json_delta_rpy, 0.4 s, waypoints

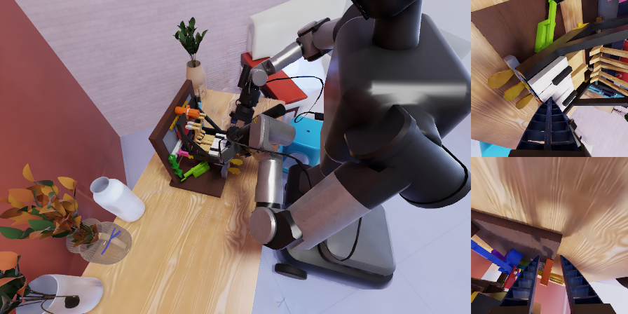R 365 -156 55, 21 54 -82, -95 -7 -29, 37. L 362 -9 165, 58 -27 -77, 70 -33 64, 0. Camera 220 458 796, 13 -55 -83, -97 -22 -1

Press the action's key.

{"right": {"position": {"x": -0.1, "y": 0.1, "z": 0.0}, "rotation": {"roll": -0.1, "pitch": 0.0, "yaw": 0.0}}, "left": {"position": {"x": -7.0, "y": 4.6, "z": 20.7}, "rotation": {"roll": -0.2, "pitch": -0.3, "yaw": 0.0}}}
